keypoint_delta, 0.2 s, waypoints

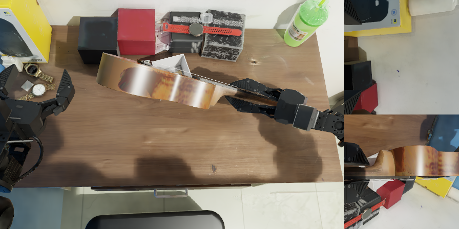R 199 716 292, -81 42 41, 22 -44 87, 26. L -258 642 318, 8 27 96, 100 1 -8, 108. Camera 867, 5 95 30, 100 -6 0

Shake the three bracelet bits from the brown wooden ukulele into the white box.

R498515479510475545497490495 L500500500500500500500500500
